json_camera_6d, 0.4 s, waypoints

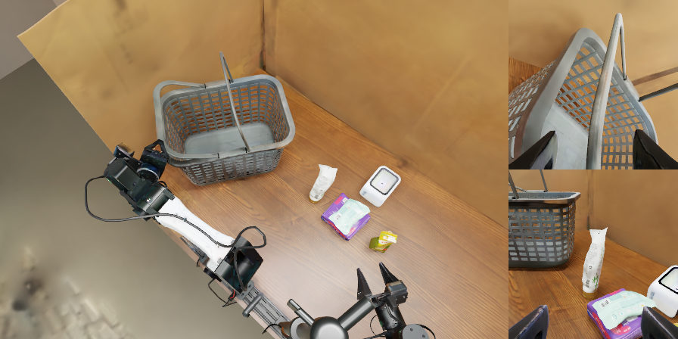R 311 268 868, -24 -85 48, 97 -22 10, 60. L -277 -56 930, 1 -68 73, 48 -64 -60, 47. Camera 1150, -2 -45 -89
{"right": {"position": [0.311, 0.268, 0.868], "rotation": [-0.024, -0.487, -0.873, 0.971, -0.220, 0.096], "gripper": 0.060}, "left": {"position": [-0.277, -0.056, 0.930], "rotation": [-0.878, -0.355, -0.321, 0.479, -0.638, -0.603], "gripper": 0.047}}

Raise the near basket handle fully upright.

{"right": {"position": [0.311, 0.268, 0.868], "rotation": [-0.024, -0.488, -0.872, 0.971, -0.220, 0.097], "gripper": 0.060}, "left": {"position": [-0.264, -0.099, 0.950], "rotation": [-0.817, -0.430, -0.384, 0.576, -0.604, -0.550], "gripper": 0.042}}
